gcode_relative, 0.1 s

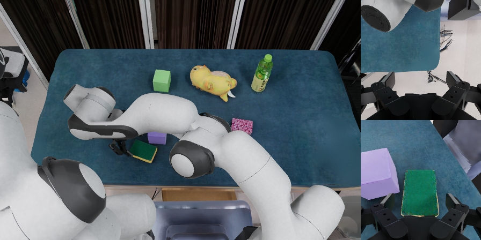R 349 252 54, -21 -61 -76, -95 31 1, 85. L 313 553 391, -1 -2 -100, -100 -3 1, 85. Camera -165 51 1151, 50 2 -87, 5 -100 0

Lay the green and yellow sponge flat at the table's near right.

T1 G91 G1 X0.4 Y0.4 Z-3.8
